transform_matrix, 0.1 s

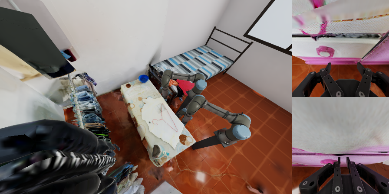R 466 -613 238, 65 12 -75, 19 -98 0, 24. L 308 -148 200, 69 13 -71, 18 -98 0, 88. Camera 878 236 1715, -18 -53 -83, -95 30 1
right matrix: 0.735 0.187 0.651 0.466 0.141 -0.982 0.123 -0.613 0.663 0.001 -0.749 0.238; gripper: 0.024
left matrix: 0.698 0.183 0.692 0.308 0.128 -0.983 0.131 -0.148 0.705 -0.003 -0.709 0.200; gripper: 0.088

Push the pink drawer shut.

right matrix: 0.735 0.187 0.651 0.465 0.141 -0.982 0.123 -0.614 0.663 0.001 -0.749 0.241; gripper: 0.026
left matrix: 0.698 0.183 0.692 0.308 0.127 -0.983 0.133 -0.148 0.704 -0.005 -0.710 0.200
